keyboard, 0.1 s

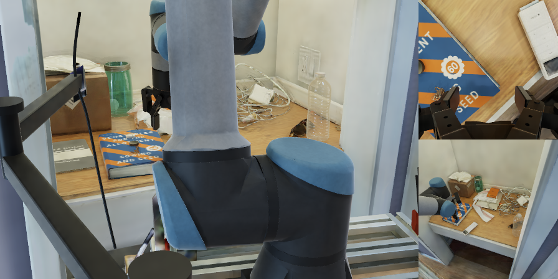R -96 394 1118, -2 99 11, 90 7 -43, 65. Camera 501, 0 36 93, 100 0 0

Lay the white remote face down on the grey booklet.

> d20 s6 i5 q3 l2
